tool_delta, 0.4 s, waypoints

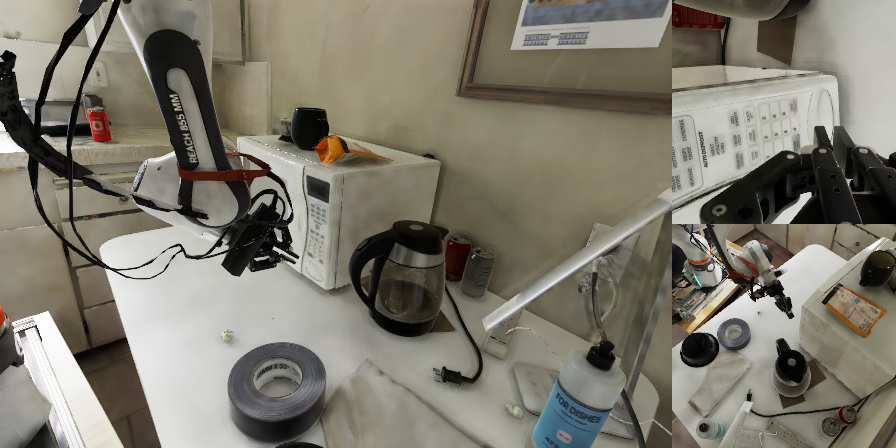R -74 366 663, 67 60 44, -49 80 -34, 11. Camera 483, 3 39 92, 100 -7 0

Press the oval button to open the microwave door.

R487526551502493497499
